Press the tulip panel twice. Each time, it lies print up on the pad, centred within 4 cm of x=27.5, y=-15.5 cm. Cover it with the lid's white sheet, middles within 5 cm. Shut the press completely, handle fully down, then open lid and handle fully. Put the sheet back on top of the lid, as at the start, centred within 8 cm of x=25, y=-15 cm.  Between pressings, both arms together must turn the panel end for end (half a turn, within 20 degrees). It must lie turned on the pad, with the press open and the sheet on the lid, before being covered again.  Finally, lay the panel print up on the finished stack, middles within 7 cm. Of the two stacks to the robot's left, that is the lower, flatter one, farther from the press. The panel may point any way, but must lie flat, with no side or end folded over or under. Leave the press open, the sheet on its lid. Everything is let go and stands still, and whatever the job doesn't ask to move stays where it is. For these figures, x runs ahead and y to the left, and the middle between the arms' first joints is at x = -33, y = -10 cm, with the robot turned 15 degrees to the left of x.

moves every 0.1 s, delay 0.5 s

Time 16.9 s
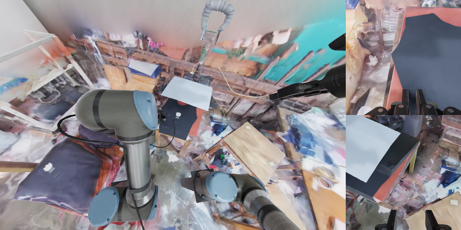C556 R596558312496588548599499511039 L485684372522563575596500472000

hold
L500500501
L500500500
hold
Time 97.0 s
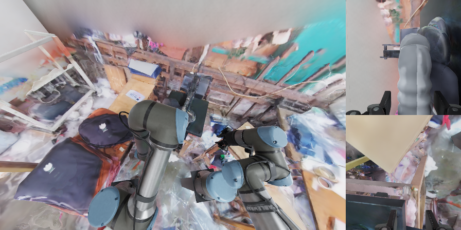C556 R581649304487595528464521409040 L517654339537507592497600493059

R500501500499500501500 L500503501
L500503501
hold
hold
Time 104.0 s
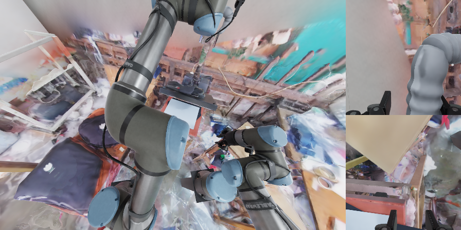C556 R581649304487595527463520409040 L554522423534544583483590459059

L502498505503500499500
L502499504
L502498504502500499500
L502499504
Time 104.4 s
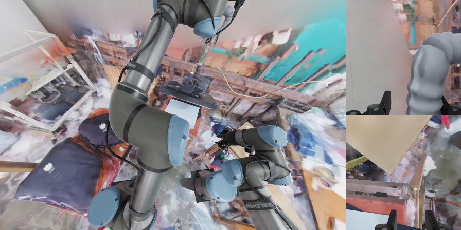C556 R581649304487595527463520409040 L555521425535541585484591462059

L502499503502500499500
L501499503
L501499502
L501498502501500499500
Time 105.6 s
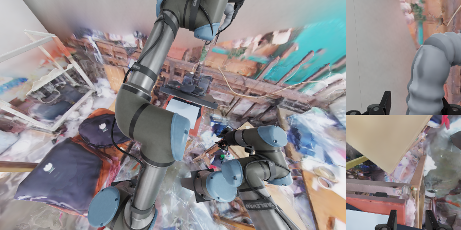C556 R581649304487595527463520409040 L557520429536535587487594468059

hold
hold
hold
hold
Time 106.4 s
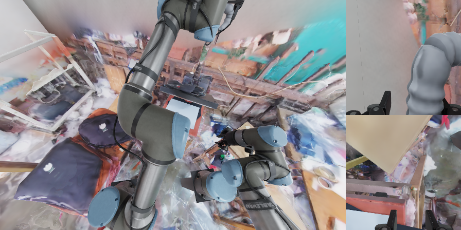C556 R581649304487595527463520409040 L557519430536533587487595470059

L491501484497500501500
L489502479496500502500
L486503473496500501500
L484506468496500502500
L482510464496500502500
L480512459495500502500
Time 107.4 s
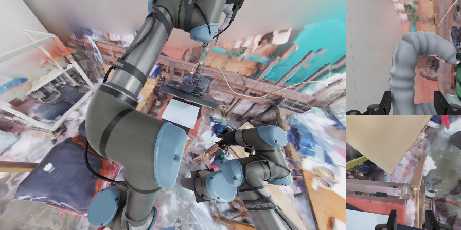C556 R581649304487595527463520409040 L551522417535540585485592463059

L472538437494500503500
L471543434494500502500
L470549433493500502500
L471552433493500502500
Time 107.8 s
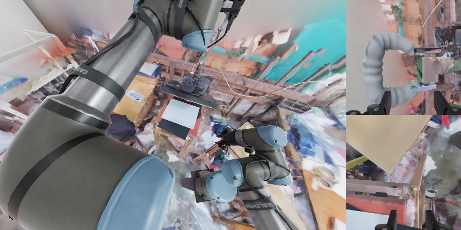C556 R581649304487595527463520409040 L543529400533547582482588457059

L471557433494500502500
L472558434494500502500
L473559435494500502500
L475561438494500502500
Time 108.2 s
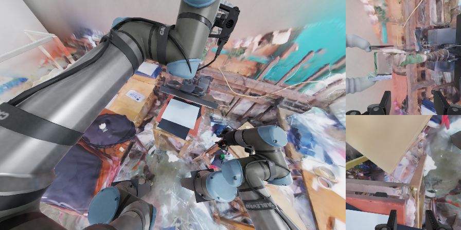C556 R581649304487595527463520409040 L531546373531555577479583449059

L477560442495500502500
L479557447495500502500
L481553452496500502500
L484548459496500502500
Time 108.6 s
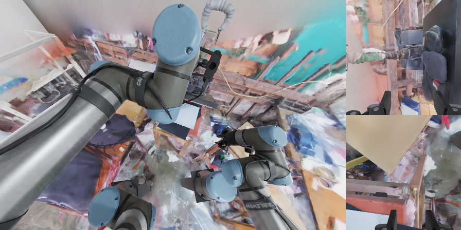C556 R581649304487595527463520409040 L521567349529563572477578442059

L486543465497500501500
L489535472
L492526479498500500500
L496515488
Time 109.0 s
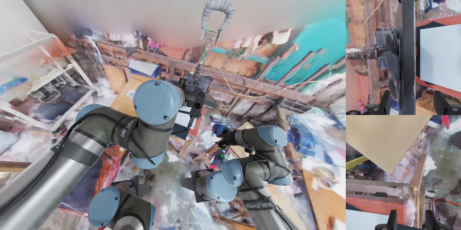C556 R581649304487595527463520409040 L514586331528567569475574438059

L498507495
L500503499
hold
hold
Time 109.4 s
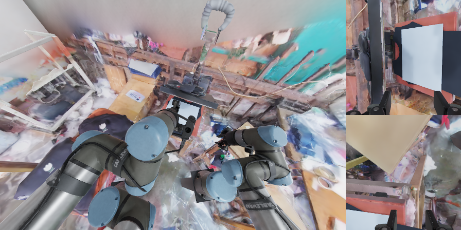C556 R581649304487595527463520409040 L509601318527570566474572435059

hold
hold
L501501501
L502502505
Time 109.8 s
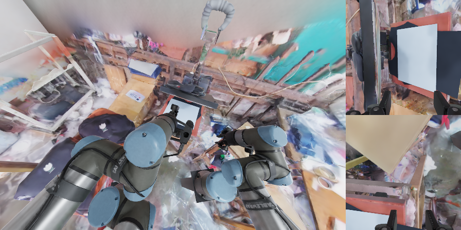C556 R581649304487595527463520409040 L508604316527571565474571434059

L503505511501500500500
L505507517502500499500
L507510522503500499500
L508515526503500499500
L509519530504500499500
L509522532504500498500
L509525533504500498500
L508528533504499498500
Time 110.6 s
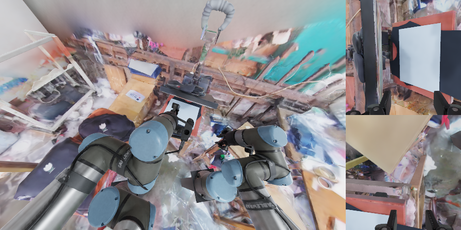C556 R581649304487595527463520409040 L509606321527569567474572436059

L508531533505499498500
L507534531505499498500
L505537529505500498500
L504538525506500498500
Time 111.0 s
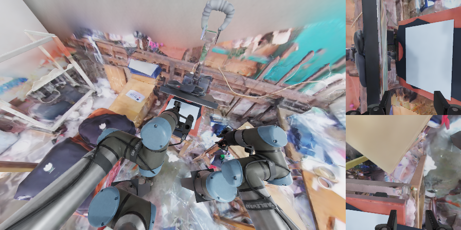C556 R581649304487595527463520409040 L513612331529565570476576439059

L503540522506500497500
L502540518506499497500
L500541514505499498500
L498540509506499498500
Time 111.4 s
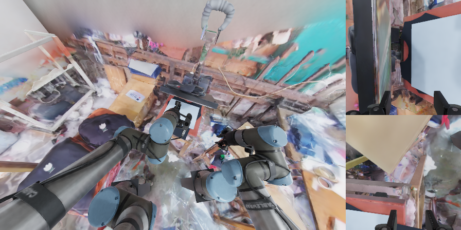C556 R581649304487595527463520409040 L516624343530560574478580444059

L496539505506500498500
L495537501506500498500
L495534498505500498500
L495532494505500498500
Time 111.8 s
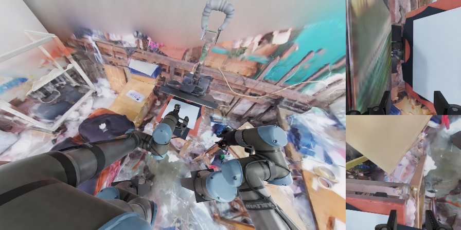C556 R581649304487595527463520409040 L517638351531553579482585450059

L494529492505500498500
L493526490505500499500
L493523489504499499500
L494519488504499499500
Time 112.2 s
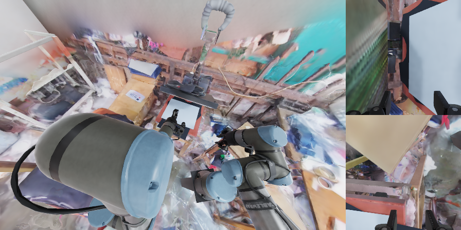C556 R581649304487595527463520409040 L516652353532546583484589457059

L494516489503499499500
L495513490503500499500
L496511492
L497508493
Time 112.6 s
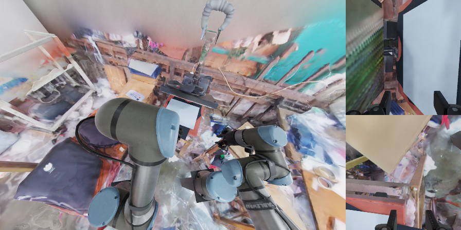C556 R581649304487595527463520409040 L513662350533539586486592463059

L498504496501500500500
L499502498
hold
hold
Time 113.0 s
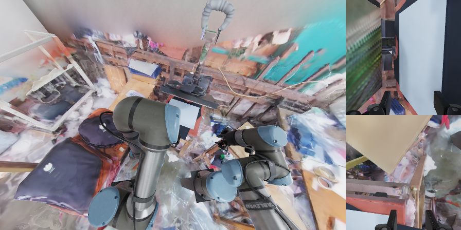C556 R581649304487595527463520409040 L512667346533535587488594467059

hold
hold
R499501502
R495502510
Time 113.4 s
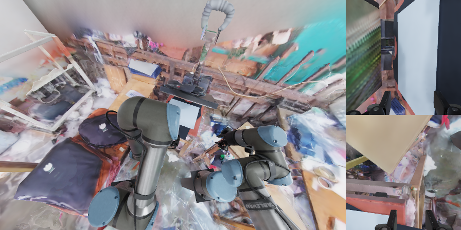C556 R581649304487595527463520409040 L511669344533534588488594468059

R490505522
R484509533
R479514542
R473519547
R468525549
R463530548500499499500
R460535545
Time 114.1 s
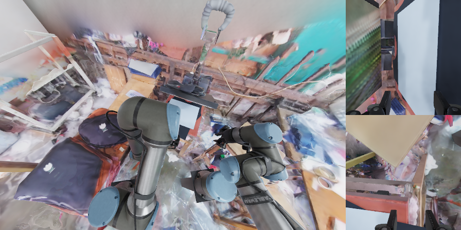C556 R578650309487595527463521409040 L511669344533534588488594468059

R458538540
R458540534500499500500
R460539528
R464537522
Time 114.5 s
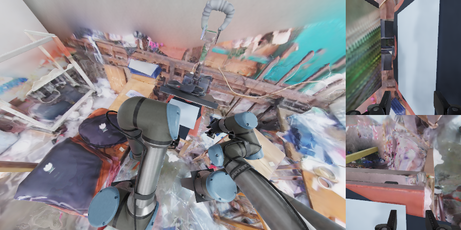C556 R567659328487595527464521409040 L511669344533534588488594468059

R470532515
R477525510
R485515506
R493506503
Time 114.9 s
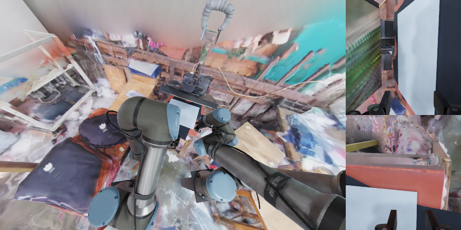C556 R553672340487595527465521409040 L511669344533534588488594468059

R498501501
hold
hold
hold
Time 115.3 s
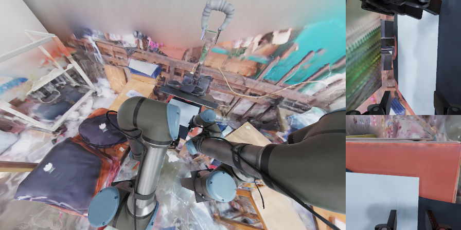C556 R543684346487596527465521409040 L511669344533534588488594468059

hold
R499500500500499501488 L500500500500500500482
R499501500500499501488 L500500500500500500482
R500503500500499500490 L500500500500500500482
R500503499
R500503499
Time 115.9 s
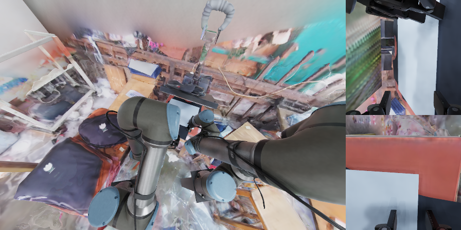C556 R542684346487595527465521409040 L511669344533534588488594468059

R499503499
R499503499
R500500500
R500500500
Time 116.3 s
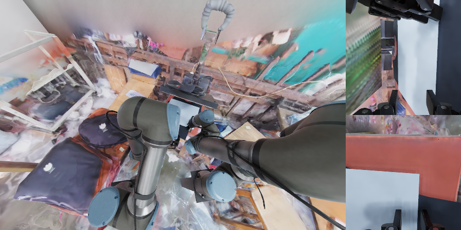C556 R542684346486595527466521408028 L511669344533534588488594468040

R500499500
hold
hold
R500499501500500500472
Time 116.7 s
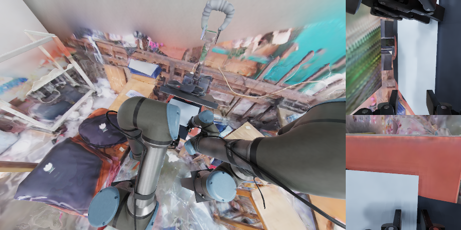C556 R542685346487595527466521408028 L511669344533534588488594468040

R500500501500500500472
R500500500500500500474
R500500500500500500490
R500500500500500500491
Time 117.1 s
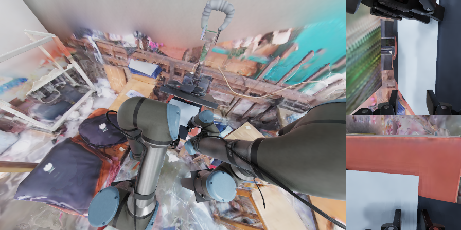C556 R542685346487595527466521408028 L511669344533534588488594468040

R500500500500500500492
hold
R500501500
R500502500
